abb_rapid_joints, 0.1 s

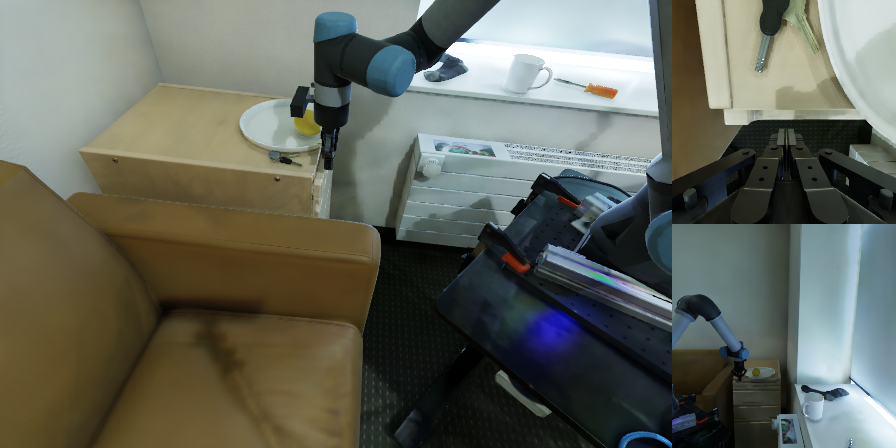R joints -176 -53 106 -143 -90 -36, 577 172 7, -1 0 -100, 64 -77 -1, 1. Camera 121 629 469, 47 -51 -72, -69 -72 6
MoveAbsJ [-176.4,-52.5,106.5,-143.5,-90.1,-36.3], vmax, fine, tool0;
g_MoveTo 1.0;

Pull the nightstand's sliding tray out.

MoveAbsJ [-176.2,-51.6,105.7,-143.9,-90.0,-36.1], vmax, fine, tool0;
g_MoveTo 0.2;
